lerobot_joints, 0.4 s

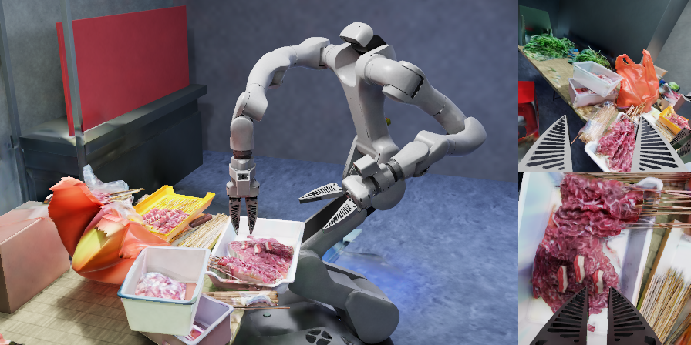R joints 22 23 -117 -43 85 -68 27, 462 154 93, 1 5 -100, 95 -31 -1, 34. L joints 128 1 -55 -150 -57 39 -16, 354 434 248, 93 -1 -37, 11 -95 30, 116. Camera 970 1686 874, -32 -88 -34, -94 34 0
{"right_j1.pos": 21.7, "right_j2.pos": 23.3, "right_j3.pos": -117.2, "right_j4.pos": -42.5, "right_j5.pos": 84.5, "right_j6.pos": -67.6, "right_j7.pos": 26.8, "right_grip.pos": 29, "left_j1.pos": 128.0, "left_j2.pos": 1.0, "left_j3.pos": -54.7, "left_j4.pos": -149.7, "left_j5.pos": -56.6, "left_j6.pos": 39.2, "left_j7.pos": -15.6, "left_grip.pos": 97}

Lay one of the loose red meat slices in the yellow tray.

{"right_j1.pos": 17.1, "right_j2.pos": 25.4, "right_j3.pos": -111.3, "right_j4.pos": -37.3, "right_j5.pos": 72.9, "right_j6.pos": -70.0, "right_j7.pos": 30.8, "right_grip.pos": 30, "left_j1.pos": 128.0, "left_j2.pos": 1.0, "left_j3.pos": -54.7, "left_j4.pos": -149.7, "left_j5.pos": -56.6, "left_j6.pos": 39.2, "left_j7.pos": -15.6, "left_grip.pos": 97}
